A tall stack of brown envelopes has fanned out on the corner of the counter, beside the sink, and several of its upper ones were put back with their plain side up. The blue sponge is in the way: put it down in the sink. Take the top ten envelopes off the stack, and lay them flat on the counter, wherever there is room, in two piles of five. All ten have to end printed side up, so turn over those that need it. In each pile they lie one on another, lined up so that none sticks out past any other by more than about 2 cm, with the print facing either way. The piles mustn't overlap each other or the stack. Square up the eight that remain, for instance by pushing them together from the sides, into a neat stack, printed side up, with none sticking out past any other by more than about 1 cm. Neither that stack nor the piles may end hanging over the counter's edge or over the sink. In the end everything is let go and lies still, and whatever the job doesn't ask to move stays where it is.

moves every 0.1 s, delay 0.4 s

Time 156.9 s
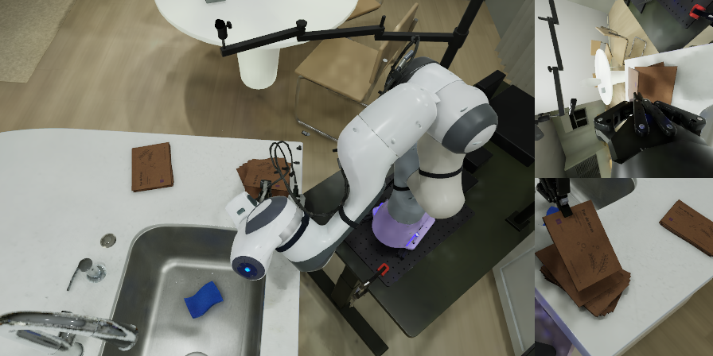C557 R502726391512550586494587450002e586633381

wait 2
R484500505500496500498
R470500510500494500498
R458502513499492500498
R465504510499494500498
R461505510499494500498
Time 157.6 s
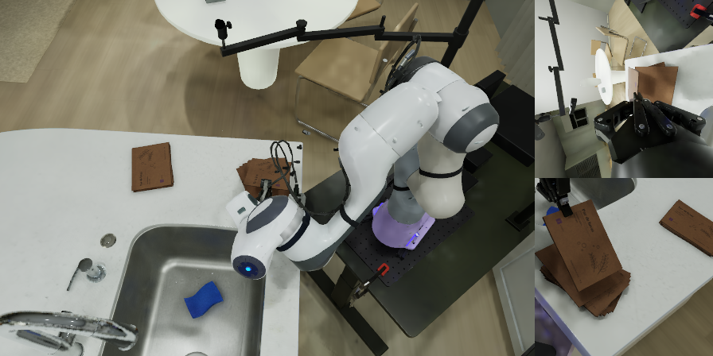C557 R502725392512550586494587451002e586633381

R456506509499494499498
R448507510499492499498
R458507507499495499498
R456508508499495499498
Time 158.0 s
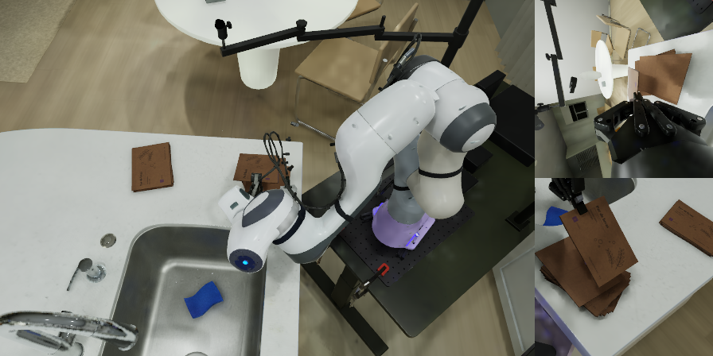C557 R494724396505549587497587451002e585633382

R454508508499494499498
R447508510499492499498
R458508508499494500498
R456508509499494500498
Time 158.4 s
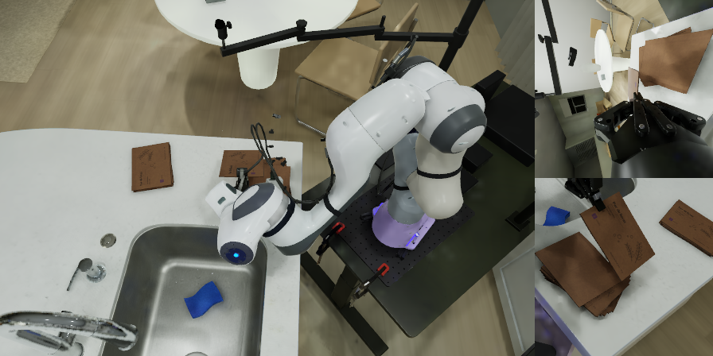C557 R484723400499549587501587451002e582634382

R453508509499493499498
R447507511499492499498
R458508508499494499498
R457509509499496500498
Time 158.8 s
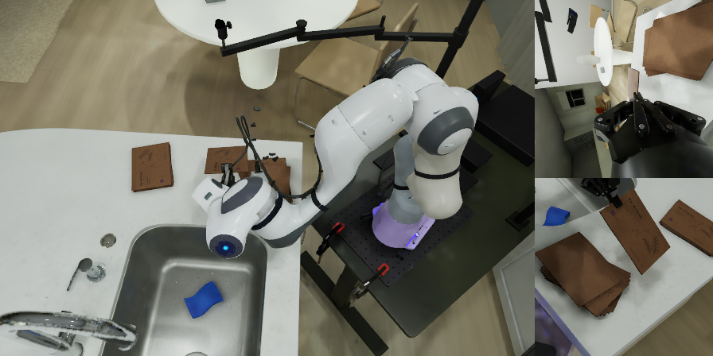C557 R473723404493549587504587451002e578636383

R456509508499497500498
R457511507
R461515506
R471522503
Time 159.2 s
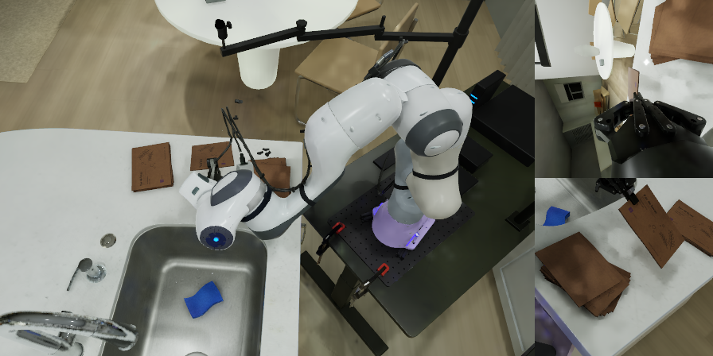C557 R463723407487549586508587452002e574637383

R479528500
R484531498
R487532498
R488532498
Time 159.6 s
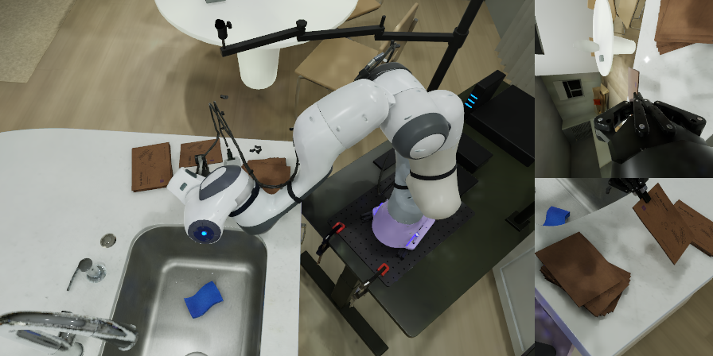C557 R454724410485549586509587451002e569640384

R489532498
R490533498
R491534497
R494537493
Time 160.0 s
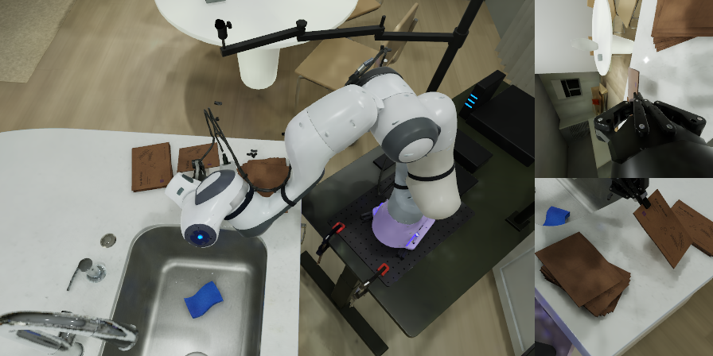C557 R452730410485550586512587452002e565642383

R496539490
R496532491
R498530490
R499530490
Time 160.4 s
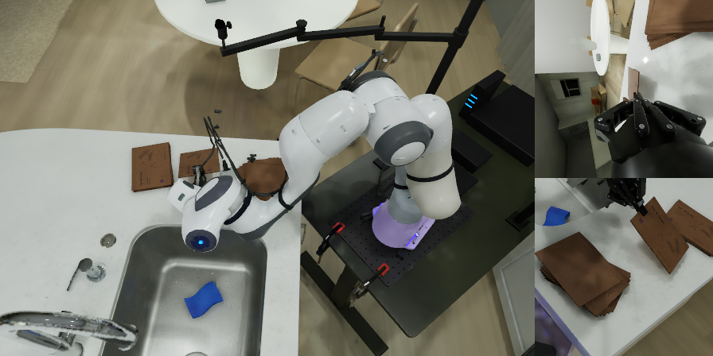C557 R452737410485550585512587451002e562644383

R500533489
R500536489
R501535490
R501534491
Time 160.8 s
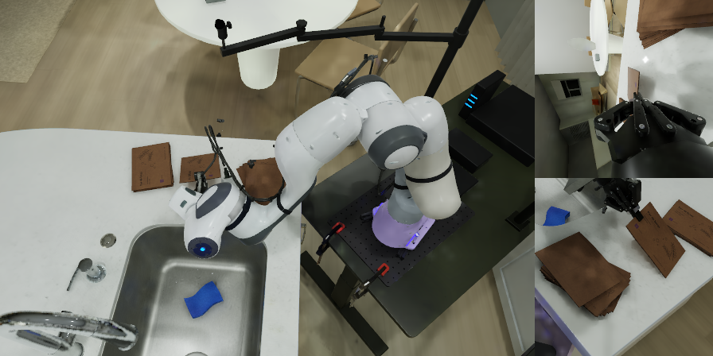C557 R452743409485549586510587452002e559646382

R501533492
R501533492
R502534493
R502534493
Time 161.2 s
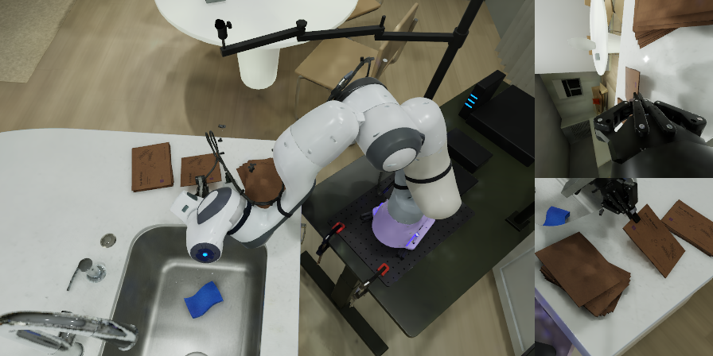C557 R452746408484548586510588453003e558647381

R502532494497501500496
R502529495497501500496
R501527495497501500495
R501526496497501500495
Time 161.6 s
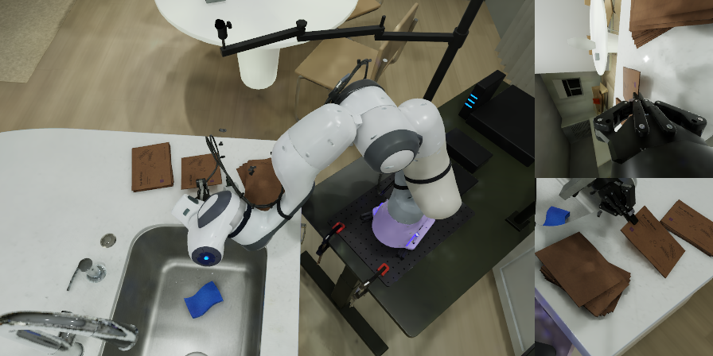C557 R452748407484548586510588453004e557648381

R501526496497501500495
R501525496497501500495
R501523496497501500495
R500517498
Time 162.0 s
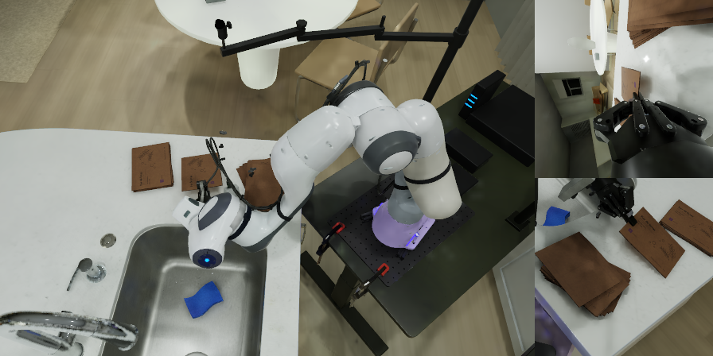C557 R453749407484548587510588454005e556649380

R500509499
hold
R499497501
R500497501
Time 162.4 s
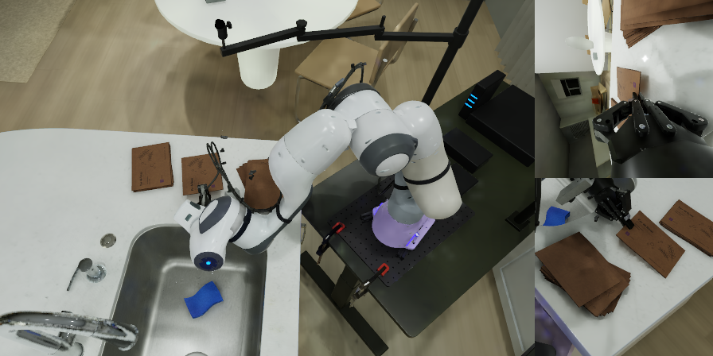C557 R453754405484549586510587452007e555650380

R500497500
R500497500
R501497500
R501498500
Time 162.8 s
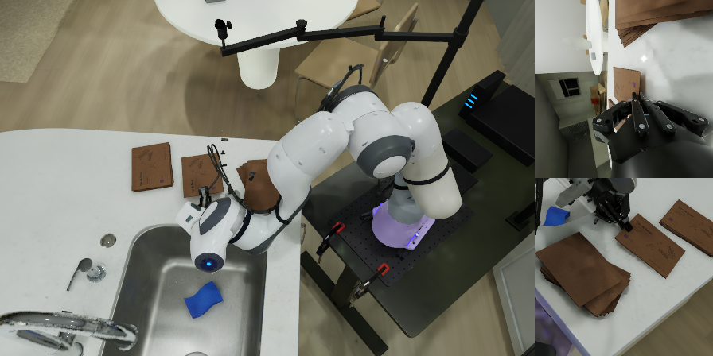C557 R453757405484549585510587452008e554651380

R501498500
R501498500
R501498500
R501498499500500500514
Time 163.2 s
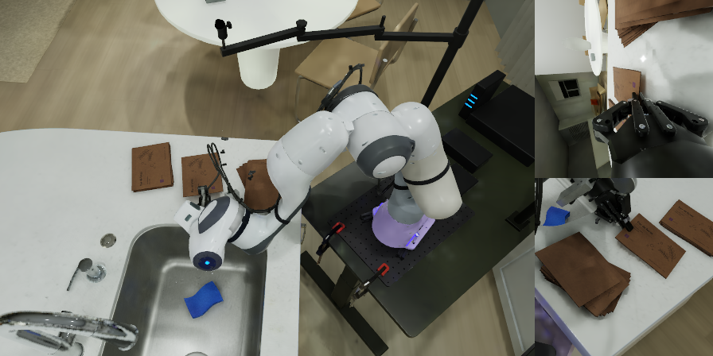C557 R453756406485550585509587451008e554651380

R501498499500500500508
R502498496500500500507
R501498494
R502494485
R504490476
R505475468
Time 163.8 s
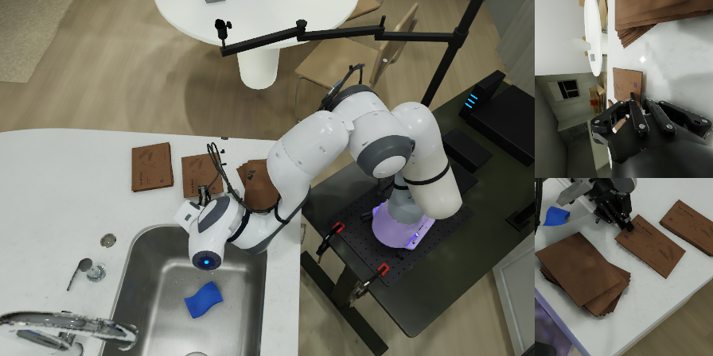C557 R453756406486551585510586450016e554651380

R507459465
R520457470503502501512
R532459478503505501512
R543467484503507501509
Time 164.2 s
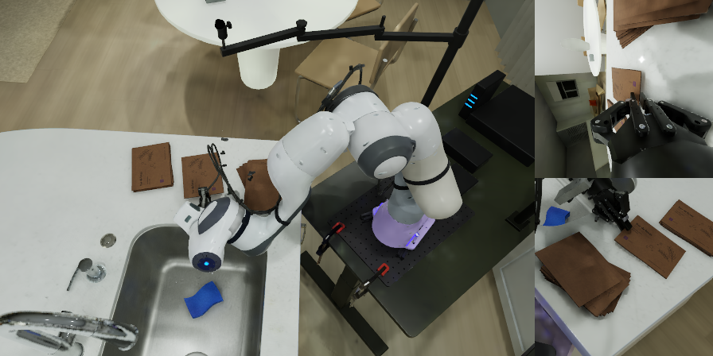C557 R453756403485552584510586449016e555651379

R539476491504505501500
R542480493504506502506
R546482492504507503506
R551482490504508503505
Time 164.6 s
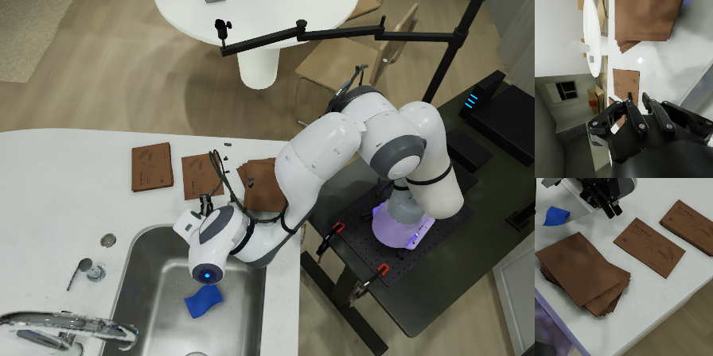C557 R459749392489553584509585448028e559648377

R542482492504506503500
R543484491504506504500
R545488491504507504500
R548490491504508504500
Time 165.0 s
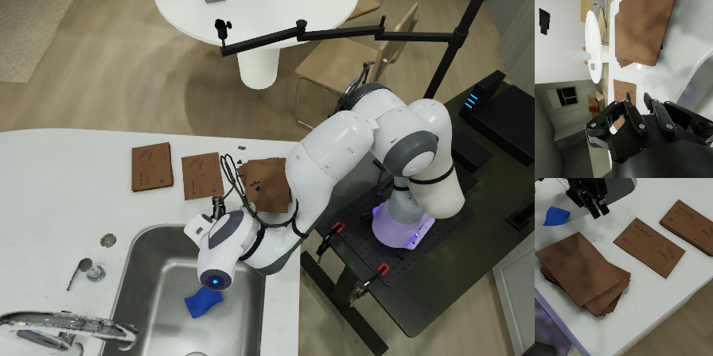C557 R469747390494553585508585448034e563645376

R541490493504506504500
R536490494504505504500
R532490496504505504500
R529490498504505504500
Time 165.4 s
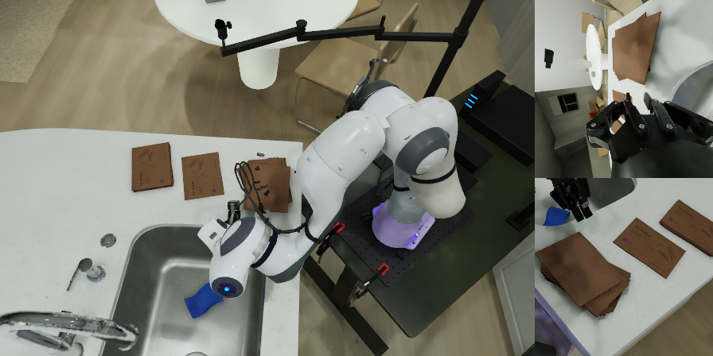C557 R480747386500553585505585447034e567642375

R525490498504504504500
R521489499504503504500
R518488499504502504500
R516487500505502504500
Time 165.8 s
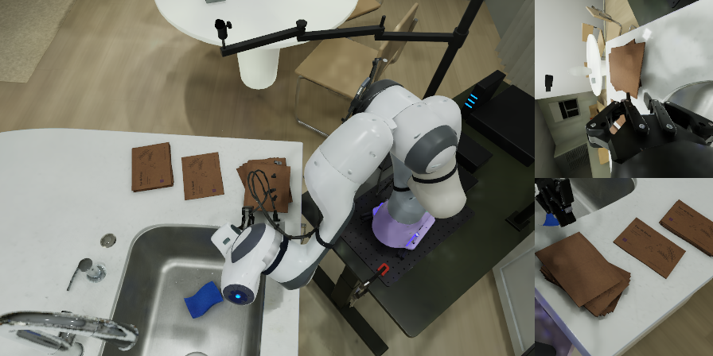C557 R490749383504553585502585447034e569641375

R515486500505502504500
R515487500505502504500
R515487500504502504500
R512486501504502504500
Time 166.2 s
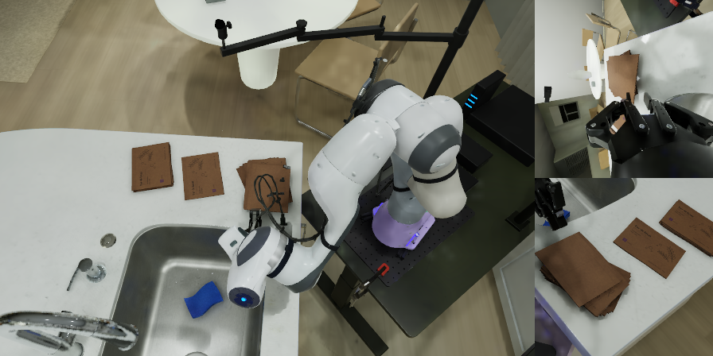C557 R495751381507553584501585447034e570641374

R509485502504501504500
R506484502504501504500
R505484503504500504500
R505485503504500504500
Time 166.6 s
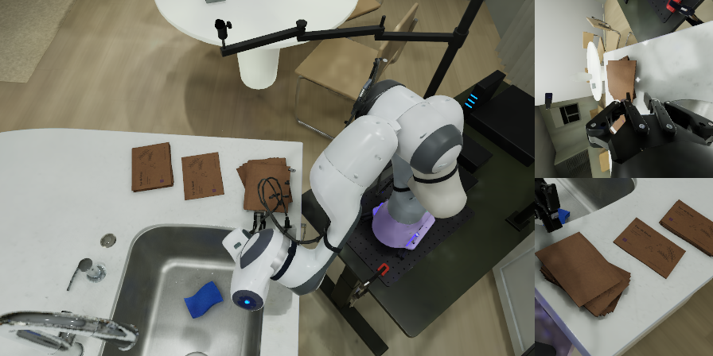C557 R498751380508553585500585447034e571641374

R505485503504500504500
R504486502504500504500
R501490502503499503500
R499494502
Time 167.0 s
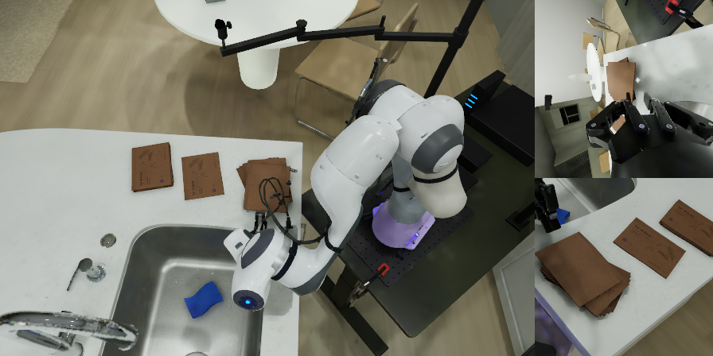C557 R499751380509553585499585447034e571640374

R497498502
R496500502
R496501502
R497502501
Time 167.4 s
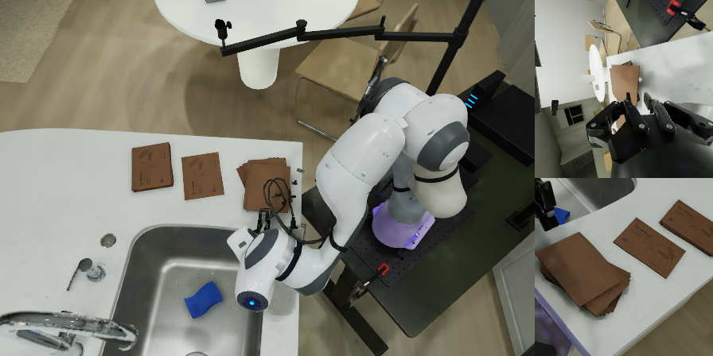C557 R501748380508551586496586449034e573639374

R498502500
R498502500
R499502500
R499502499
